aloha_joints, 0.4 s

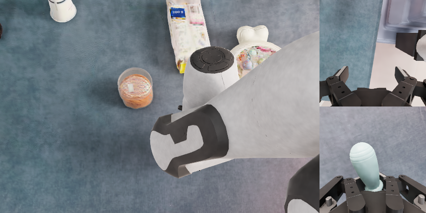R joints 18 17 -2 -145 5 154 83, 403 -139 25, -15 -1 -99, -88 46 13, 0. L joints 1 -40 0 -153 1 111 44, 325 256 315, -3 1 -100, -100 -1 3, 85. Camera 129 -6 879, 43 -6 -90, -15 -99 0
[0.012, -0.696, 0.001, -2.674, 0.012, 1.945, 0.776, 1.00, 0.310, 0.305, -0.039, -2.526, 0.092, 2.680, 1.445, 0.00]

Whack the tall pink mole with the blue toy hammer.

[0.012, -0.696, 0.001, -2.674, 0.012, 1.945, 0.776, 1.00, 0.302, 0.308, -0.035, -2.527, 0.098, 2.682, 1.431, 0.00]
